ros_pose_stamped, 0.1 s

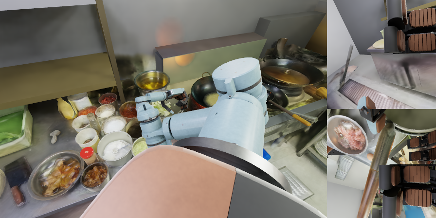R 268 -691 206, -53 40 -75, 60 80 1, 64, tips -74 -67 113, -88 -140 119, -67 -156 116, -14 -81 62, 6 -92 54. L 372 369 152, 82 35 -46, 34 -93 -9, 147, tips -81 47 121, -118 210 87, -92 222 82, -12 82 61, 8 92 53. Base. Head -62 43. Camera 26 -53 855, 34 -64 -69, -88 -47 0
right_pose: {position: {x: 0.2678, y: -0.6908, z: 0.2057}, orientation: {x: -0.292, y: -0.888, z: -0.115, w: 0.336}}
right_gripper: {position: 0.0640}
right_thumb: {thumb_x: -0.0741, thumb_y: -0.0668, thumb_z: 0.1130}
right_index: {index_x: -0.0877, index_y: -0.1397, index_z: 0.1188}
right_middle: {middle_x: -0.0665, middle_y: -0.1560, middle_z: 0.1160}
right_ring: {ring_x: -0.0140, ring_y: -0.0815, ring_z: 0.0620}
right_little: {little_x: 0.0056, little_y: -0.0920, little_z: 0.0538}
left_pose: {position: {x: 0.3717, y: 0.3692, z: 0.1524}, orientation: {x: -0.844, y: -0.126, z: -0.504, w: 0.130}}
left_gripper: {position: 0.1467}
left_thumb: {thumb_x: -0.0808, thumb_y: 0.0470, thumb_z: 0.1207}
left_index: {index_x: -0.1180, index_y: 0.2103, index_z: 0.0866}
left_middle: {middle_x: -0.0924, middle_y: 0.2224, middle_z: 0.0821}
left_ring: {ring_x: -0.0121, ring_y: 0.0824, ring_z: 0.0608}
left_little: {little_x: 0.0083, little_y: 0.0916, little_z: 0.0526}
base: {forward: 0.0000, left: 0.0000, turn_left: 0.000}
head: {pan: -1.081, tilt: 0.752}

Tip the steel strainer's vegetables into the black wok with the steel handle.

right_pose: {position: {x: 0.2602, y: -0.6844, z: 0.1949}, orientation: {x: -0.292, y: -0.889, z: -0.114, w: 0.335}}
right_gripper: {position: 0.0659}
right_thumb: {thumb_x: -0.0739, thumb_y: -0.0671, thumb_z: 0.1128}
right_index: {index_x: -0.0879, index_y: -0.1402, index_z: 0.1188}
right_middle: {middle_x: -0.0666, middle_y: -0.1561, middle_z: 0.1160}
right_ring: {ring_x: -0.0140, ring_y: -0.0813, ring_z: 0.0617}
right_little: {little_x: 0.0056, little_y: -0.0920, little_z: 0.0537}
left_pose: {position: {x: 0.3717, y: 0.3693, z: 0.1524}, orientation: {x: -0.845, y: -0.126, z: -0.504, w: 0.130}}
left_ring: {ring_x: -0.0121, ring_y: 0.0825, ring_z: 0.0610}
left_little: {little_x: 0.0083, little_y: 0.0917, little_z: 0.0528}
base: {forward: -0.0002, left: 0.0000, turn_left: 0.000}
head: {pan: -1.079, tilt: 0.752}
